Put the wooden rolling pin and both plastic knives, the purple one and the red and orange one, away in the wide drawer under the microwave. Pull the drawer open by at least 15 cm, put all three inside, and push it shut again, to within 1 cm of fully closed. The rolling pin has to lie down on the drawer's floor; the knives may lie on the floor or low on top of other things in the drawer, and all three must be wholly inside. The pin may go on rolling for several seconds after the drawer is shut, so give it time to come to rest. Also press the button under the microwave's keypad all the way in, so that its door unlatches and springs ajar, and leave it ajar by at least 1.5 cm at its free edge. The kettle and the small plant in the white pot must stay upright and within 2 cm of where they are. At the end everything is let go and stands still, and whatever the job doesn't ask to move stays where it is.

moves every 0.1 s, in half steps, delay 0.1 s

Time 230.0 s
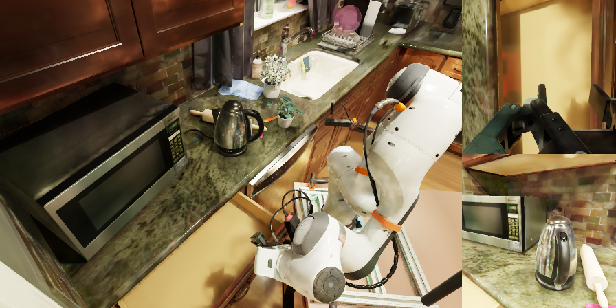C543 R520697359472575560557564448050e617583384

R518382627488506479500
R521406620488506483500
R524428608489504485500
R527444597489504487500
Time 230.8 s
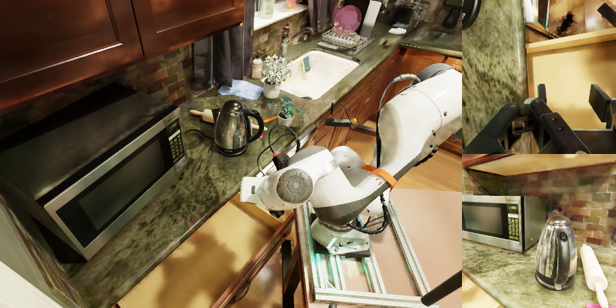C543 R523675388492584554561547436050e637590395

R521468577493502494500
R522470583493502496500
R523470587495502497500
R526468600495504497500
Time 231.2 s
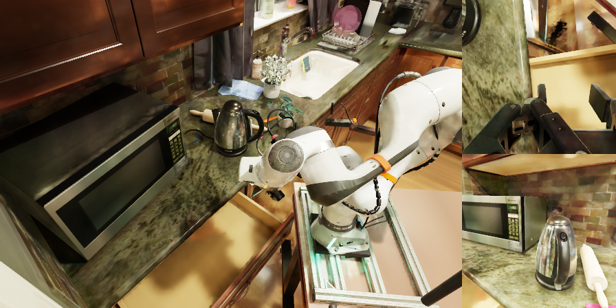C543 R525671398498587550560541431050e641593396

R521474585
R523476585494502499500
R524478590494502499500
R528478599494504499500
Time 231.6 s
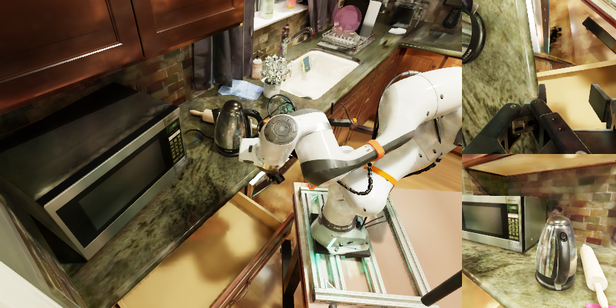C543 R528667409502589546558536427050e644595397

R524482584
R526482584496502499500
R527480588497502497500
R529480597495504497500
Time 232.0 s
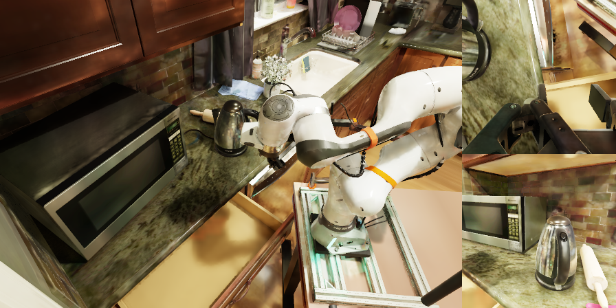C543 R531665421505590543556533424050e647597396

R524480582
R524478584494504499500
R523476587496504499500
R526476599495506497500
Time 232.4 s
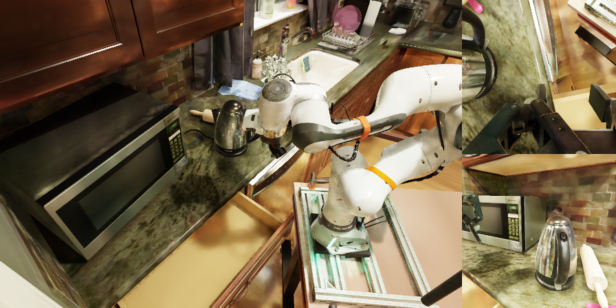C543 R534664433508592539553529420050e648598395

R522478581497504497500
R522482583495504497500
R518484588495504495500
R520484599496506493500
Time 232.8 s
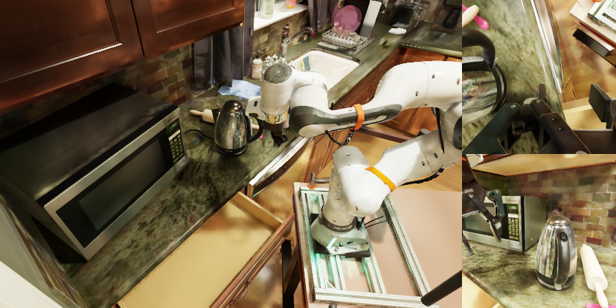C543 R537661444510593534550525417050e648597394

R515486586497504493500
R515488588496504493500
R513490593496504493500
R515490604496504493500
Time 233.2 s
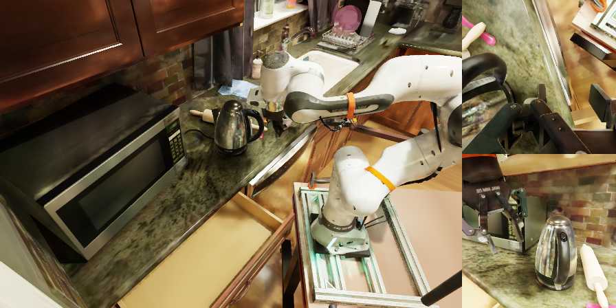C543 R540660455513594530547521414050e645595395

R510492589496502493500
R505496592496502493500
R502498597496502493500
R504500608496504493500
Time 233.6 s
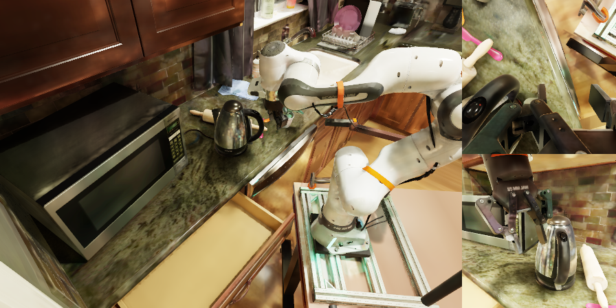C543 R543660466517595525544516411050e639592397

R501500595497502495500
R496504598497502493500
R491508603497502493500
R489514610497502493500
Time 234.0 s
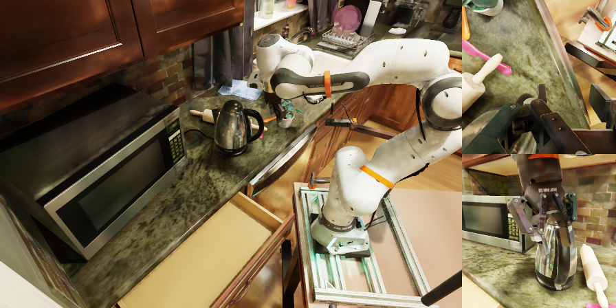C543 R545661478521595521541511409050e632588400

R486512593
R481520592497502495500
R471526590495502495500
R467532597493502494500
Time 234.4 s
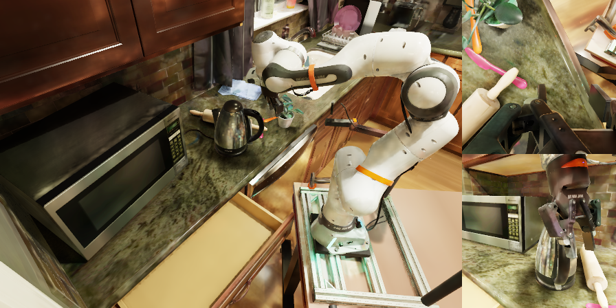C543 R545663490525595518538507408050e621584403

R468526583495502495500
R466532584497502493500
R462538586497504493500
R460546591498504491500
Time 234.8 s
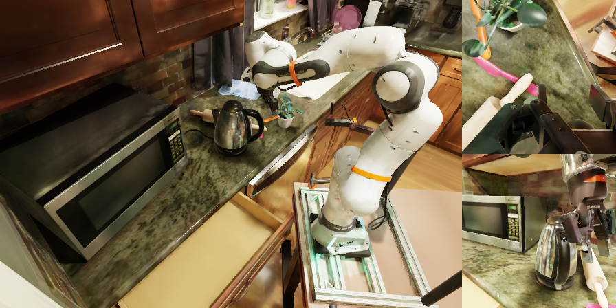C543 R543669500528595513535502406050e606582407

R467538581498502491500
R472540584500504492500
R476544587502506492500
R478550595502508492500
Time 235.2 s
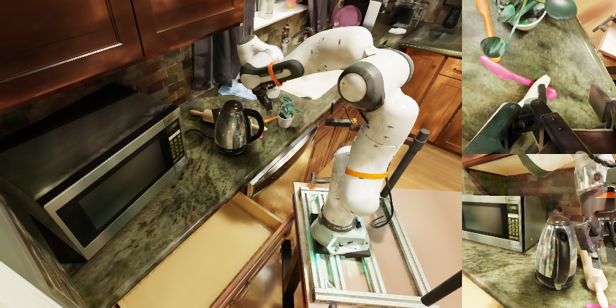C543 R539675509532594509531498405050e589582411

R485540583504504493500
R498542588504506493500
R507544592506510493500
R515544594505512495500
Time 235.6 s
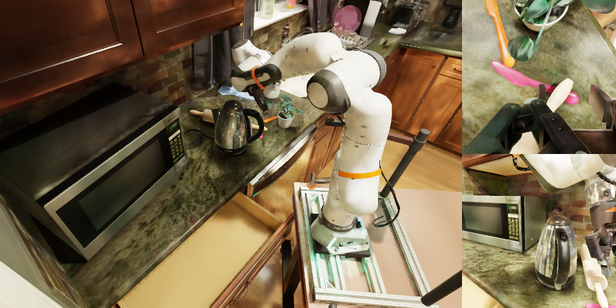C543 R538683518536593506525497403050e573586415

R515536586505508495500
R513532575507506496500
R509526566507504497500
R505522557506504499500
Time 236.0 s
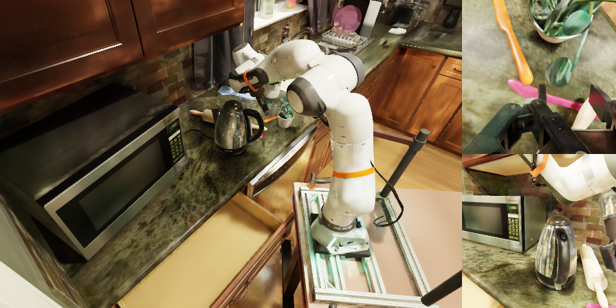C543 R542689528539592504518497402050e563592420

R505516548
R504512544504500501500
R501510539504500501500
R500508535
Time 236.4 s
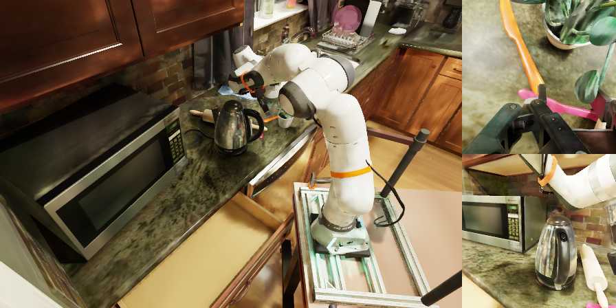C543 R544693532541591504514498401050e559595423

R499508533505498503500
R499506533505498503500
R499506531
R498502526
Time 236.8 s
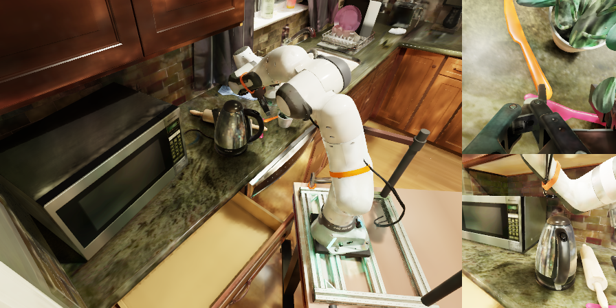C543 R545694535542591504513498401050e557597424

R495500523
R493498521e493506504
R492496519503496505500
R492496519
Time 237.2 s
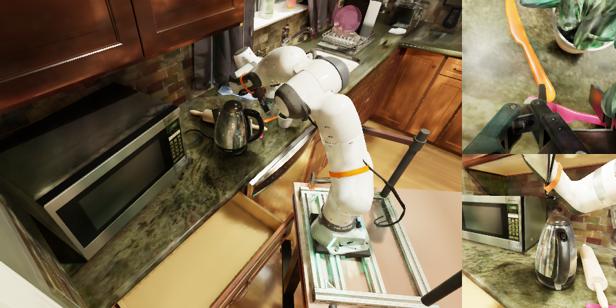C543 R545695536541591504512498401050e557597425

R496494518
R499494514
R500496510
R499498504
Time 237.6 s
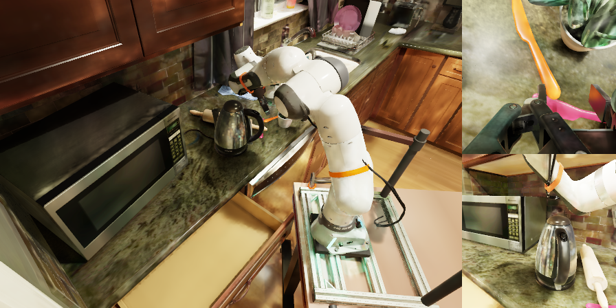C543 R545695537540591505514500401050e556598425

hold
hold
hold
hold
hold
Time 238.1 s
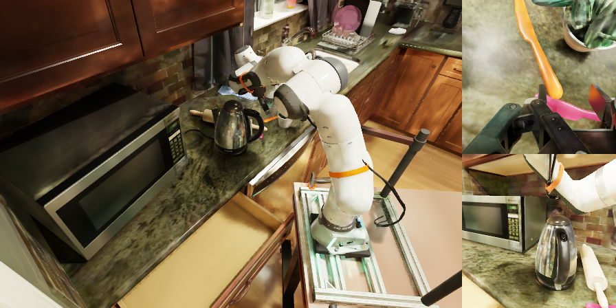C543 R544695538540592506514500401050e556598425

hold
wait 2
R505526505
R508548510
R511564515
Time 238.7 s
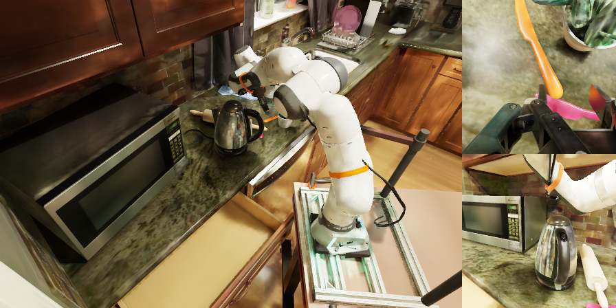C543 R544695538540592506514500401050e555598426

R511556513
R514550511
R512544509
R511538507
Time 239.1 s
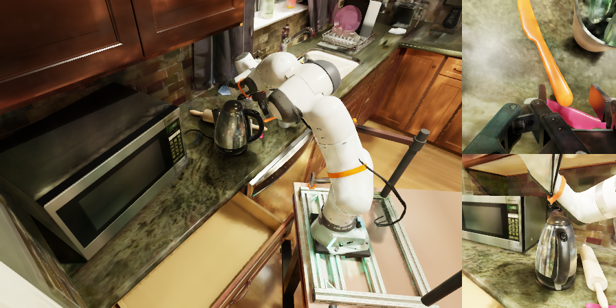C543 R546703540541591506514501401050e552602428

R509536504
R508532502
R506528499
R502524499
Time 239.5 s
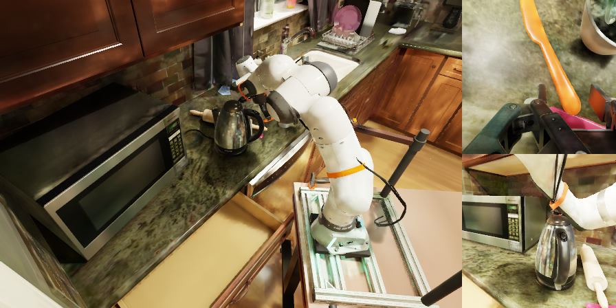C543 R548707542542591506514501401050e551604429

R501522496
R499520496
R499520494
R499522494
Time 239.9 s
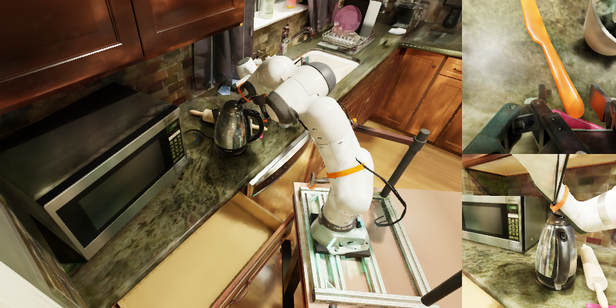C543 R548708542542591506514501401050e550604430

R499522494
R499518494
R499516494
R497512493
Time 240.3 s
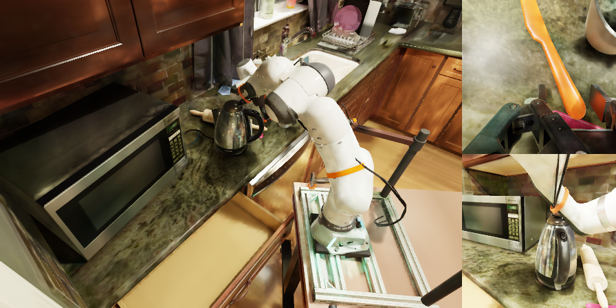C543 R548710542542591506514501401050e550605430

R497512493
R497510493
R499510494
R499508494
R501504494
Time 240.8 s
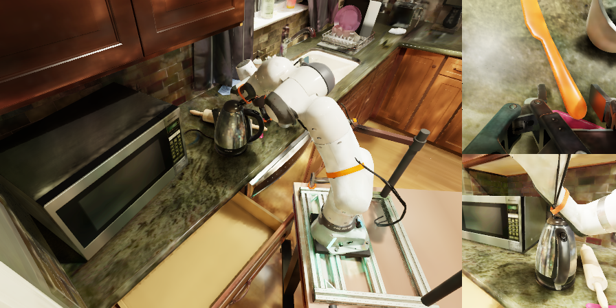C543 R548711542541591506514500401050e550605431

R499500494
R499500494
R499498494
R499498494
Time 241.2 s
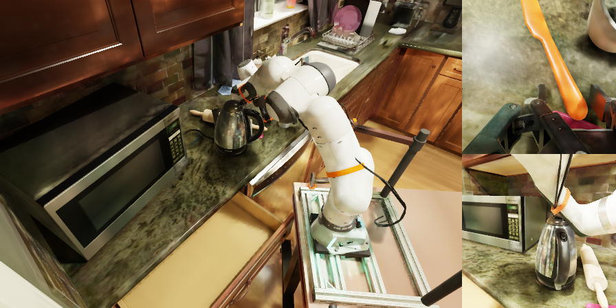C543 R548711542540591506514500401050e551605431

R499498496
hold
hold
hold
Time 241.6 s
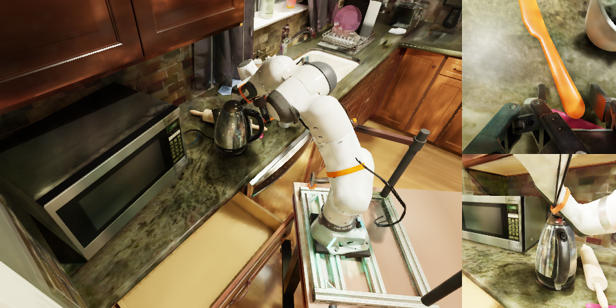C543 R548711542539592505514500401050e551604431

hold
R502496500
R502492500
R502492500500500498460
R502492500500500498460
R502494500500500498460
R502496499500500498463
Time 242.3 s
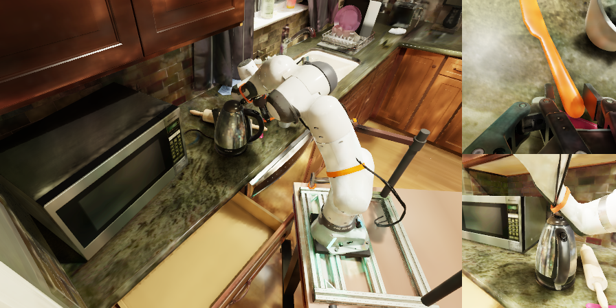C543 R548711542539592506514500401032e552604431

R502498499500500498473
R502498499500500498479
R502498499500500498479
R502498499500500498479
